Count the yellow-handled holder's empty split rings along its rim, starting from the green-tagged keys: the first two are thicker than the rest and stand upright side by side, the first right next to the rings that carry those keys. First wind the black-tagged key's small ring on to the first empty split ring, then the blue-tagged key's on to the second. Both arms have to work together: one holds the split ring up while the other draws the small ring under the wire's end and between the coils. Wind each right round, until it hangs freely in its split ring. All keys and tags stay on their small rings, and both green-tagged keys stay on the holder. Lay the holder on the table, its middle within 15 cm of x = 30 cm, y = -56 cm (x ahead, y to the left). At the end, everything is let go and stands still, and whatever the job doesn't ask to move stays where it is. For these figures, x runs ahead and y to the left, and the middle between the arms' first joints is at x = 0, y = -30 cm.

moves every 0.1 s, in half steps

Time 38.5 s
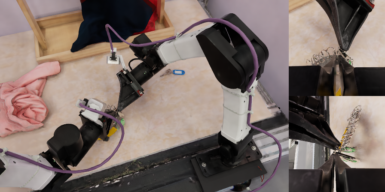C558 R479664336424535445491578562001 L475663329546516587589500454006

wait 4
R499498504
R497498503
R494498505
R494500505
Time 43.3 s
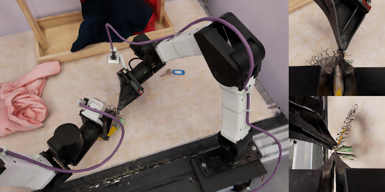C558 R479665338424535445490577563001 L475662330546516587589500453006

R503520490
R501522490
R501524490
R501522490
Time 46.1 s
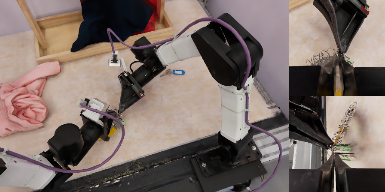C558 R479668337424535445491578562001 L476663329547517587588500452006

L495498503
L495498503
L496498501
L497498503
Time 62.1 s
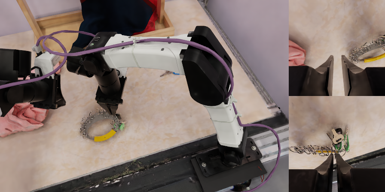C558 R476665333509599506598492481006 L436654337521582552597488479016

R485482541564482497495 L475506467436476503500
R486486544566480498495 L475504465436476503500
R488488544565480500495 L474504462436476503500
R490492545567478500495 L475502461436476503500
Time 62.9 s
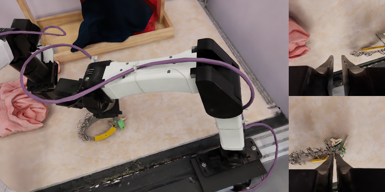C558 R475664333504586552600492505006 L431655342513599510599487505016

R484490543568478503495 L565498466449478484500
R482488543568478505495 L589496471454478479500
R484490543555486507495 L581490471464484480500
R483488541555486507495 L585490477465482476500
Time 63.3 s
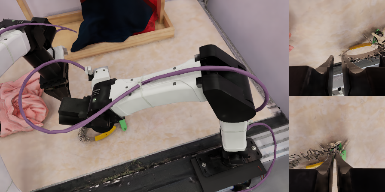C558 R475664334497573569598489517006 L440657343518598497597483515016

R480486538558486510495 L588488480464480474500
R483484534549490509495 L573488481469482480500
R480480529551488512495 L584492480467484477500
R481478527549488511495 L584488478465484476500
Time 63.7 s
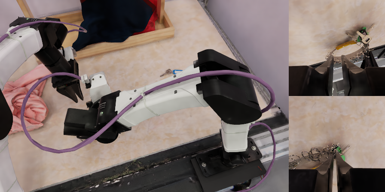C558 R474665335490560579596485524006 L449659345526596490594477523016

R485478527547490511495 L577484482469484478500
R486478525548490509495 L573488481471486480500
R488480525546492508495 L564486476471488485500
R492482525544494508495 L560484477475490486500
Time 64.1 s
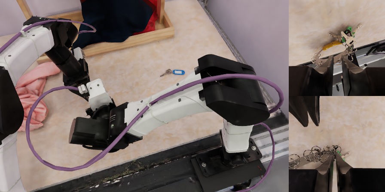C558 R472665336480547586593482531006 L457660347533593485591472530016

R495482522537498508495 L549484478477492486500
R497484522536498507495 L542486473480494490500
R502486521534500506495 L537486476482494492500
R504486520534500506495 L534486477483496493500
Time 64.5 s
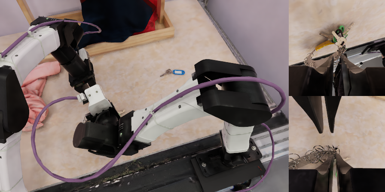C558 R471664336474536590591479535006 L462660348536592483590471533016

R505486518534500506495 L536486478485498493500
R505488516530502505495 L534488479485498493500
R505490516538498506495 L529488480487498496500
R506494514547494504495 L529488482487498496500
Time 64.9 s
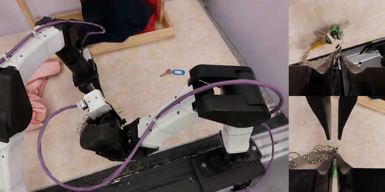C558 R470663337468524592589475538006 L464660348536592482590471533016

R508496513542496505495 L523488480487498494500
R509496511536498505495 L519486481487498494500
R513496511526500504495 L515486478487498494500
R516496509516504503495 L515486478487498494500
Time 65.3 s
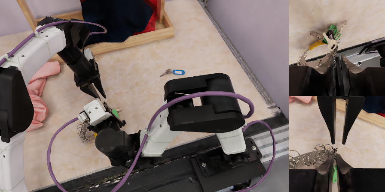C558 R468663337464510593588471538006 L465660348536592482590471533016

R518498510510506503495 L515486480487498494500
R518500510505506504495 L514486477487498496500
R518504510503506505495 L513488479489500496500
R518506510500506506495 L508490482490500497500
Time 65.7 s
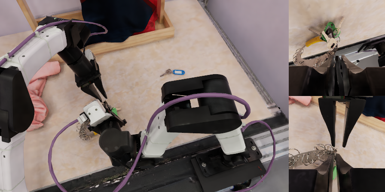C558 R469662338463508593587469537006 L467659346538590480589471535016

R514506509500506506495 L504494487492500498500
R510504507501506504495 L500498494
R509504505
R505502504 L496502501
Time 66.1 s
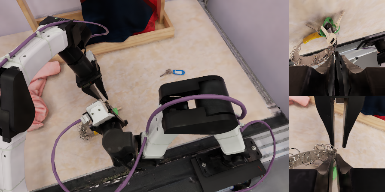C558 R470662338464506593589471536006 L468659345539589477589470536016

R504502501 L496502501
L496502501
L496502501
L496502501
L496502501
L496502501
L496502501
L496502501
L496502501
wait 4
R502508507
R507514513
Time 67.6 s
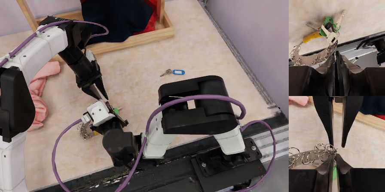C558 R470663338465506594589471535006 L468659345539589477589470536016

R506522514 L498504499
R507528517 L499506502
R509534519 L501514503
R509538519 L505520506
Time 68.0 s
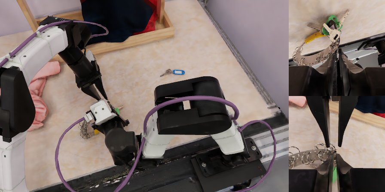C558 R471664340467505594591475533006 L467659345538590478589472535016

R506536514501496492495 L506526506
R505534512499496489495 L506528506
R505534510500496487495 L507530504
R504532508500494485495 L505528504
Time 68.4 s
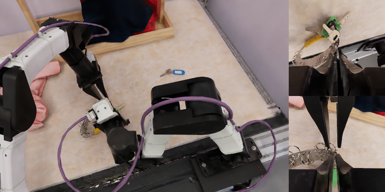C558 R471665341468504594592477533006 L468661347539590479589470535015

R505532506500494485495 L503530503
R505530506500494485495 L503534503
R503528503500494485495 L504538501
R503528503500494485495 L502536501
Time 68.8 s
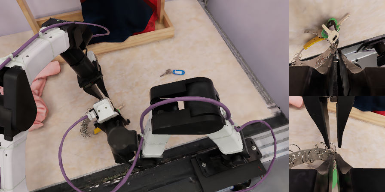C558 R472666341468504595592477532006 L468661347539590479588469535015

R501528503500494485495 L503534499
R502526501500494485495 L501534496
R503522499500494487495 L501532496
R501520496500494487495 L501530492493502502500
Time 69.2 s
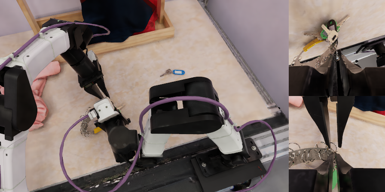C558 R472666342468505595592477532006 L468662348540590480588469535015

R501520496500494487495 L501530492493502502500
R499518496500494487495 L499528491495502503500
R499516497501496490494 L499524491495502503500
R499508497500498494494 L499514491
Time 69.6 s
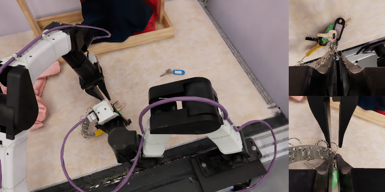C558 R472669342466506594589471535006 L468665348540590480588469535015

L499506491
L499498489
R500492500 L499494489
R502492501500502506494 L501490490
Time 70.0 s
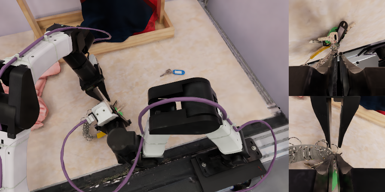C558 R472670341464507593588469536006 L468667348538590479589471536015

R502490501500504506494 L503490490
R501490503500504506494 L503490490
R501490503500504506494 L502490492
R501490503500504506494 L502490492
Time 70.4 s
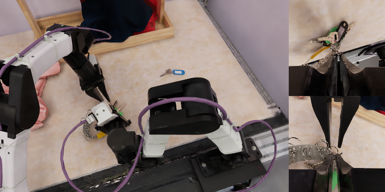C558 R472670341464507593588468536006 L468667348538590479589471535015

R501490503500504506494 L502490492
R501490503500504506494 L502490492
R501492503500504506494 L502490494
R501492503500504506494 L502490494
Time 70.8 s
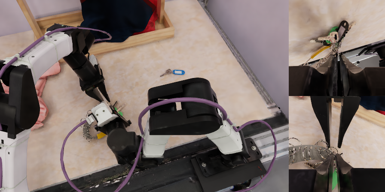C558 R472670341464507593588468536006 L468667348538590478589471535015

R501492504500502506494 L501490496
R501492504500502506494 L503490497
R501492504 L503492499
R501494504 L503492499
R501494504 L503492499
R501494504 L503492499
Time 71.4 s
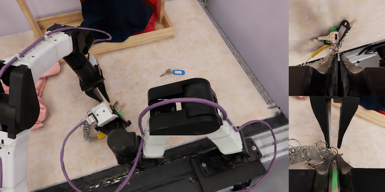C558 R472670341464507593588469536006 L468667347538590478589471535015

R501494504 L503492499
R501494504 L502492501
R501496504 L502492501
R501496504 L502492501
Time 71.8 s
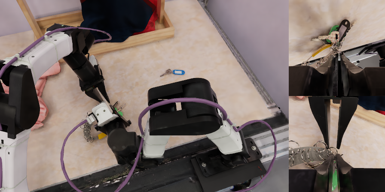C558 R472669341465507593589470536006 L468667347537590477589472535015

R501496504 L504494501
R501498504 L503494503
R501498504 L503494503
R501498504 L503494503
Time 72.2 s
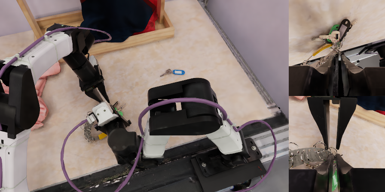C558 R472669341465506593589471535006 L468667347537590477589472535015

L503494503
L503494503
L503496505
L505496506
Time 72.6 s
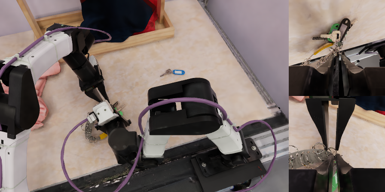C558 R472669341465506594589472535006 L468666347537590477589472535015

L503496505
L503498505
L503498505
L503498505
L503498505
L503498505
R499504497 L503498505
R499504497 L501498504
R499504497 L501498504
R499504497 L499498510
R499502497 L495498515501498498500
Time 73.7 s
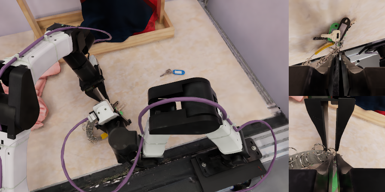C558 R472669342466506594590472534006 L468666347538590477589472535015

R499502497 L495498517
R497502495 L491500516
R495500494 L487510521
R494498492 L487516527
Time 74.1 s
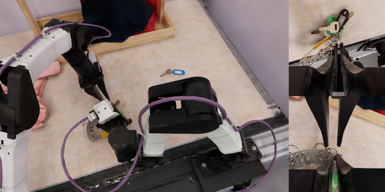C558 R473669343467506594589470534006 L468662347539589477589471535015

R494498492 L488524532
R494498492 L487534527
R494498492 L486540523
R495498494 L486538523
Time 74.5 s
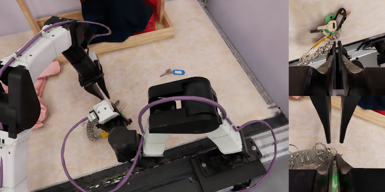C558 R473669343467506594589470534006 L469661347539589476589470535015

R497498497 L488536524
R497498497 L488536525
R497498497 L488534524
R497498497 L491524522506496502500
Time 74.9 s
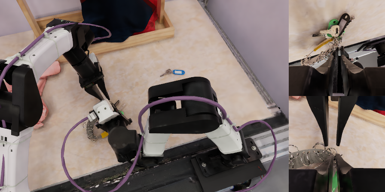C558 R473669343467506594589470534006 L468664348539589475589471536015

R497498497 L494510519508498502500
R497498497 L494504511506498502500
R497498497 L496502505
R497498497 L496502501
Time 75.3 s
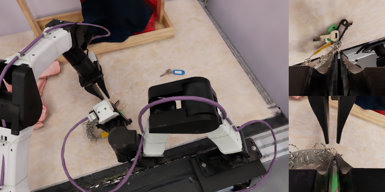C558 R473669343467507594589470534006 L467665350539589477588470536015

R496498499 L496500499
R496498499
R496498499 L499498496
R496498499 L499498496
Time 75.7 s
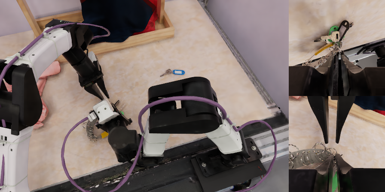C558 R473669343467506594589470534006 L467666350538590478589471536015

R496498499
R496498499
hold
hold
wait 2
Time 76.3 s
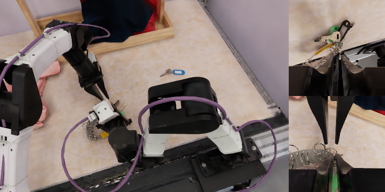C558 R473669342466506594589470534006 L467666350538589477589471536015

L502496501
L502496501
L502496501
L502496501
R500498500498502499494 L499486504
L498478508
R501498503492510499494 L499472510
R503496503485516500494 L496468511
R505494504481522500494 L495480503
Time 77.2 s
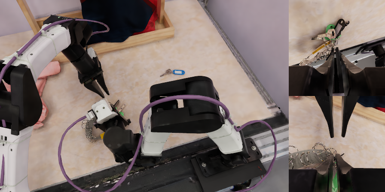C558 R472670342469510595590471533006 L467662352539590480588469535015

R511492506477526501494 L495492496
R517494507477530501494 L495502494493502502500
R526496510477532499494 L495502494495502503500
R533498515478534497494 L497504497
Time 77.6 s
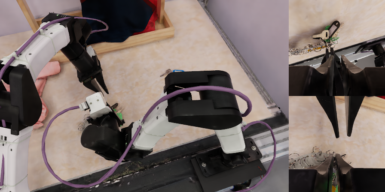C558 R469669341477522595593477528006 L467661352539590480588470536015

R541496517478536495494 L497506497
R545492518480536496494 L496506499
R546488521480536496494 L498508499
R550494522479536493494 L499512497
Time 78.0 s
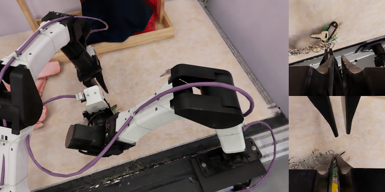C558 R469668341488533594597482519006 L467660352538590479589471536015

R550498522480536491494 L499510497
R550508520478534489494 L498506499
R551510518479532487494
R551506518476532488494
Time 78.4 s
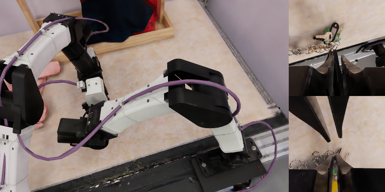C558 R470668342501545590598484507006 L467662352538590478589471536015

R545500518478532491494
R543498518478532491494
R543498516478532491494
R543498516478530489494
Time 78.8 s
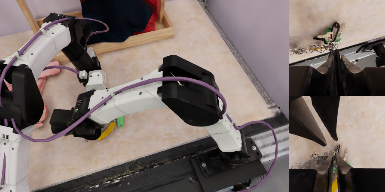C558 R471669343511556582599485496006 L467662352538590478589471535015

R544498514476530488494
R541496515483524488494
R540496513487520488494
R538496512493512487494
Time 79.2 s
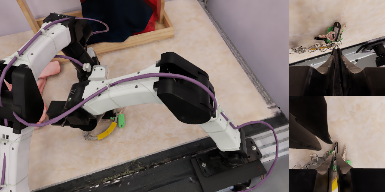C558 R473669343519563575598484488006 L467662352538590478589471535015

R532494510497508489494
R529494513501506490494
R527492515503506490494
R524492516503506490494
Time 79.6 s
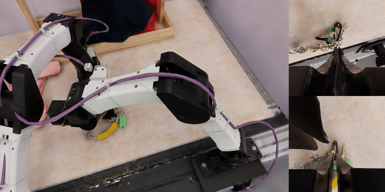C558 R474669343521564574598483487006 L467662352538590478589471535015

R522492515503504490494
R515492511502502492494
R508494507
R501494503
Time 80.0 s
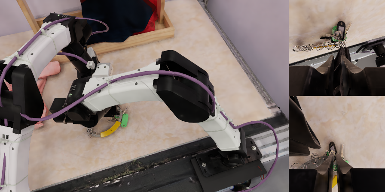C558 R477669344525563573597479485006 L467662352538590478589471535015

R497496503
R497496503
R497498503
R497498503
R497498503
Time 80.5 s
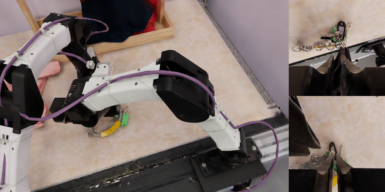C558 R477668344525563573597479485006 L467662352538590478589471535015

hold
hold
hold
hold
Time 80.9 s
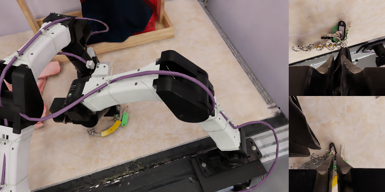C558 R477668345525562574597479485006 L467662352538590478589471535015

hold
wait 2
R497500495508496501495
R498498493515492499494
R501498492522488496494 L504500499
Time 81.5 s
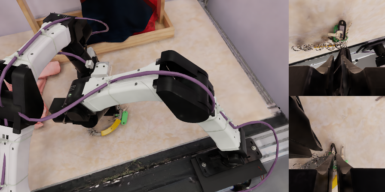C558 R476667345524560577597480485006 L467662352538590478589471535015

R507500490526486491494 L508500496501502503500
R510502488528486490494 L514500496504506508500
R509498490530486493494 L518500495508512513500
R511498493529488494495 L523500495512516521500
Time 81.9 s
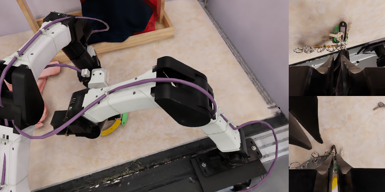C558 R476667344520549585597477490006 L467661352535591480590473533015

R513500493530488493495 L529502488513518525500
R510498495531488495495 L530506484512520527500
R510500495532486493495 L526506483512518529500
R510502495525490493495 L521506488514518530500
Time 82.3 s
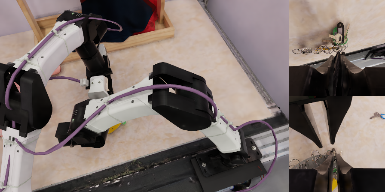C558 R477666343516536592597475493006 L473661351523596484596480521015

R509502497518492495495 L519506487513516531500
R509502499511496497495 L517506485511516531500
R511502497507496498495 L515508486509514530500
R510504495 L511510487507512525500
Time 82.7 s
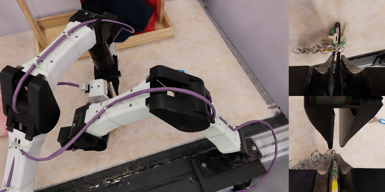C558 R477666344515531594597475493006 L477660350512599491599489511015

R510504495 L509514486505510525500
R506500494 L507514485505510525500
R503498497 L511510487507510525500
R501496498 L511510487506508521500
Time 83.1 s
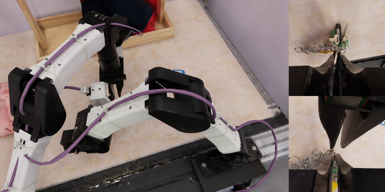C558 R478667343514530594596473494006 L479661349503600494600497506015

R501496498 L506508487505506518500
R498494499 L499508489502502513500
R498494499 L496508492501500511500
R498494499 L499508491499500510500
